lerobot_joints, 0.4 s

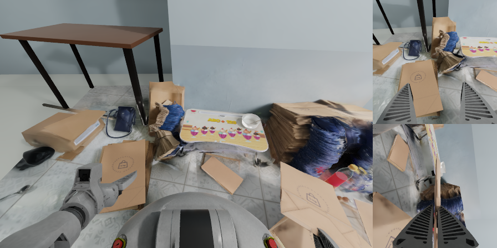R joints -119 -16 11 -98 -52 8 -42, 189 -445 328, 94 -24 -26, 19 -26 95, 7. L joints 107 -1 -11 -166 -3 57 -6, 345 283 461, 79 4 -61, 2 -100 -3, 119. Base. Camera 45 26 975, 75 0 -66, 0 -100 0
{"right_j1.pos": -119.4, "right_j2.pos": -15.9, "right_j3.pos": 10.6, "right_j4.pos": -98.4, "right_j5.pos": -51.6, "right_j6.pos": 7.9, "right_j7.pos": -42.1, "right_grip.pos": 6, "left_j1.pos": 106.6, "left_j2.pos": -1.2, "left_j3.pos": -11.1, "left_j4.pos": -165.9, "left_j5.pos": -3.4, "left_j6.pos": 57.0, "left_j7.pos": -5.8, "left_grip.pos": 99, "forward.pos": 0.0, "left.pos": 0.0, "turn_left.pos": 0.0}

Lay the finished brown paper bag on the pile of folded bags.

{"right_j1.pos": -110.9, "right_j2.pos": -20.9, "right_j3.pos": 4.1, "right_j4.pos": -78.8, "right_j5.pos": -32.7, "right_j6.pos": 9.3, "right_j7.pos": -48.2, "right_grip.pos": 0, "left_j1.pos": 106.6, "left_j2.pos": -1.2, "left_j3.pos": -11.1, "left_j4.pos": -165.9, "left_j5.pos": -3.4, "left_j6.pos": 57.0, "left_j7.pos": -5.8, "left_grip.pos": 99, "forward.pos": -0.3, "left.pos": -0.1, "turn_left.pos": 0.0}
